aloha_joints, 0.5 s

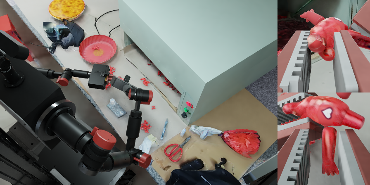R joints 127 -80 -106 -102 46 91 20, 416 -108 166, 41 59 -69, 35 -80 -48, 14. L joints -95 -88 151 -89 -16 1 10, 432 -74 152, 48 -88 -1, -88 -48 -1, 11. Camera -122 -639 1248, 43 33 -84, 61 -79 0
[-1.666, -1.529, 2.634, -1.562, -0.278, 0.016, 0.183, 0.16, 2.208, -1.388, -1.851, -1.779, 0.809, 1.591, 0.343, 0.20]

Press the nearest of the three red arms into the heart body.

[-1.666, -1.529, 2.634, -1.562, -0.278, 0.016, 0.183, 0.09, 2.229, -1.320, -1.746, -1.900, 0.912, 1.745, 0.384, 0.20]
